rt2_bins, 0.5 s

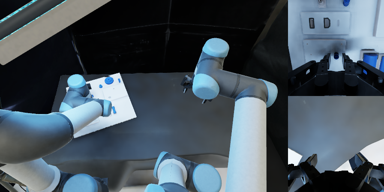R 335 -253 313, 1 1 -100, -66 -75 -1, 85. L 447 289 51, 1 1 -100, 28 -96 -1, 27. Camera -81 5 982, 54 -4 -84, -7 -100 0

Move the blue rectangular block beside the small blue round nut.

0 128 128 128 128 128 128 0 196 82 134 128 128 128 173
